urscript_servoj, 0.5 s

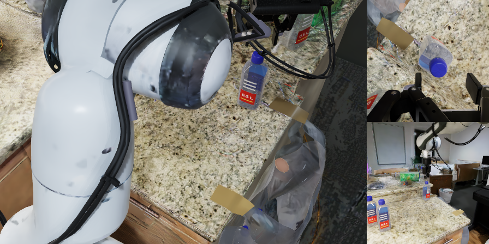R joints 0 20 -3 -94 2 113 -34, 652 -17 224, -2 0 -100, -54 84 1, 62. Camera -97 -211 874, 54 29 -79, 47 -88 0
servoj([0.0072, 0.3422, -0.0440, -1.6386, 0.0297, 1.9714, -0.5964])
rq_move(75)

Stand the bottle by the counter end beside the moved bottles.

servoj([0.0092, 0.3775, -0.0433, -1.7284, 0.0312, 2.1137, -0.5954])
rq_move(88)
